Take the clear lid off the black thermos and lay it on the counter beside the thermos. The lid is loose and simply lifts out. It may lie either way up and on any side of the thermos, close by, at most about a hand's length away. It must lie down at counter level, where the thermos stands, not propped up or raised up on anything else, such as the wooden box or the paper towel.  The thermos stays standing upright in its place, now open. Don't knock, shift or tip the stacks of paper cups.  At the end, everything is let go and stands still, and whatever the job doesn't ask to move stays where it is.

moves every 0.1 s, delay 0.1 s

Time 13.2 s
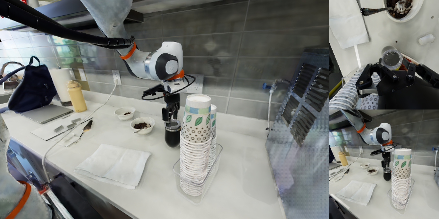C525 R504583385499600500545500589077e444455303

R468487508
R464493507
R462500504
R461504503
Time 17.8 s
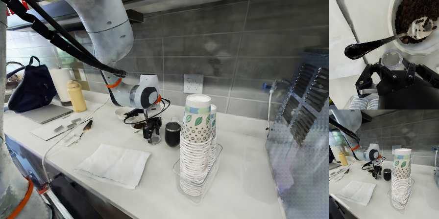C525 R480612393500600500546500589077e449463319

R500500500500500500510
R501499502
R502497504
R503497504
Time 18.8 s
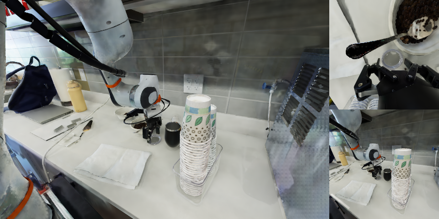C525 R480612392500600500546500589087e448463318

R500489500
R499475500
R499462498
R497447496
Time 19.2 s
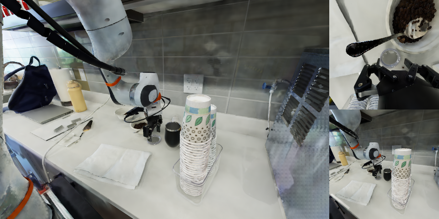C525 R482609393502600501546498589087e447462316

R495436496
R492436495499499503500
R491439495499499503500
R491460494499499504500
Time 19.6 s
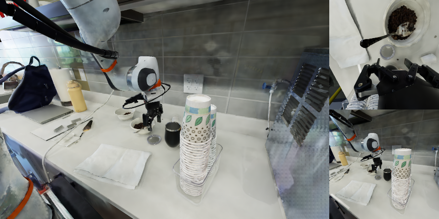C525 R483592394503600501547498588087e441456308

R491479495499498504500
R491494496498498504500
R491502496498498504500
R491504497498499504500
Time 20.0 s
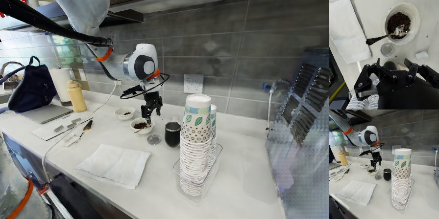C525 R483583393504600501547497588087e437453303

R492504497499499504500
R493503498499499504500
R497502499
R500502499
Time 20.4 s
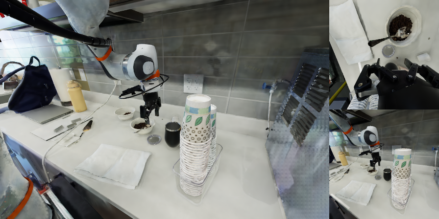C525 R481584393501600500546499589087e437453303

hold
hold
hold
R500499502
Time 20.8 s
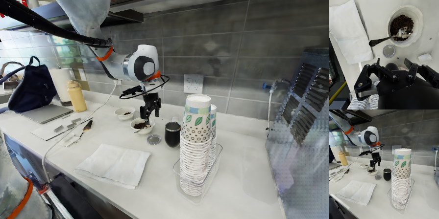C525 R480584392500600500546500589087e437454303

R500499502
R500499502
hold
hold
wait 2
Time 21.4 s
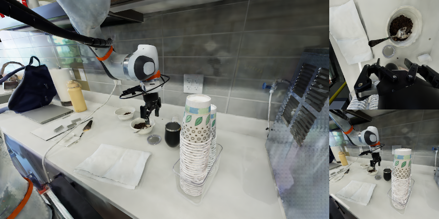C525 R480584393500600500546500589087e437454303

hold
hold
hold
hold
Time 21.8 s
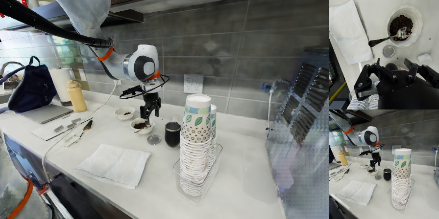C525 R480584393500600500546500589087e437454303

hold
hold
hold
hold
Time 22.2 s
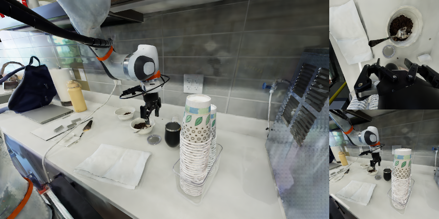C525 R480584393500600500546500589087e437454303

hold
hold
hold
hold
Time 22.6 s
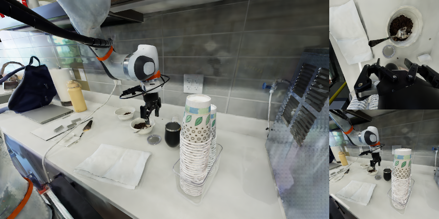C525 R480584392500600500546500589087e437454303

done
